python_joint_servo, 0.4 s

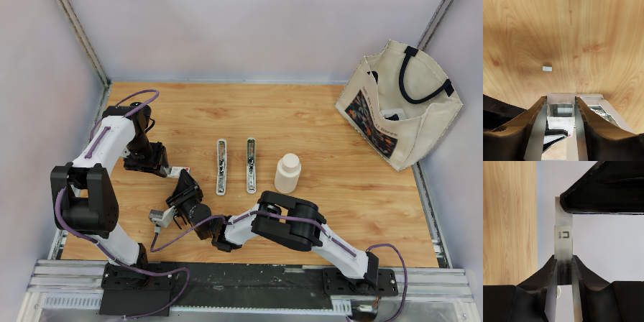R joints 75 136 72 63 37 -90, 272 200 113, 79 61 -2, 1 2 100, 15. L joints -2 94 73 -69 0 -88, 286 262 121, -1 0 -100, 100 -6 -1, 27. Camera -174 10 970, 50 2 -86, 2 -100 -1
right.servo_j([1.307, 2.373, 1.255, 1.106, 0.651, -1.570])
right.gripper.move(0.015)
left.servo_j([-0.028, 1.641, 1.282, -1.208, 0.003, -1.530])
left.gripper.move(0.027)

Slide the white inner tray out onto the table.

right.servo_j([1.307, 2.373, 1.255, 1.105, 0.645, -1.569])
right.gripper.move(0.012)
left.servo_j([0.071, 1.650, 1.296, -1.211, 0.002, -1.422])
left.gripper.move(0.025)
